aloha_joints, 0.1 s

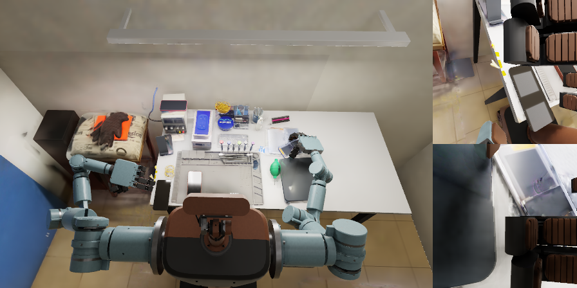R joints 137 -101 117 58 20 -31 143, 593 -406 27, -17 31 -94, -91 31 27, 113, tips -77 -53 121, -107 -176 112, -88 -197 104, -14 -81 61, 5 -92 52. L joints -109 -46 -94 65 -120 -119 -67, 324 378 130, 27 5 -96, 17 -99 0, 87, tips -76 64 114, -92 161 115, -70 177 111, -12 82 61, 8 92 53. Camera -177 -11 1271, 54 2 -84, 3 -100 -1
[-1.909, -0.806, -1.640, 1.136, -2.090, -2.078, -1.167, 0.59, -0.076, 0.064, 0.114, -0.092, 0.161, 0.115, -0.070, 0.177, 0.111, -0.012, 0.082, 0.061, 0.008, 0.092, 0.053, 2.386, -1.760, 2.049, 1.014, 0.343, -0.544, 2.490, 0.78, -0.077, -0.053, 0.121, -0.107, -0.176, 0.112, -0.088, -0.197, 0.104, -0.014, -0.081, 0.061, 0.005, -0.092, 0.052]

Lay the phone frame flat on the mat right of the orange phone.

[-1.909, -0.806, -1.640, 1.136, -2.090, -2.078, -1.167, 0.62, -0.075, 0.064, 0.114, -0.092, 0.160, 0.115, -0.070, 0.176, 0.111, -0.012, 0.082, 0.061, 0.008, 0.092, 0.053, 2.394, -1.762, 2.048, 1.016, 0.333, -0.552, 2.499, 0.79, -0.077, -0.053, 0.121, -0.107, -0.176, 0.112, -0.088, -0.197, 0.104, -0.014, -0.082, 0.062, 0.005, -0.092, 0.053]
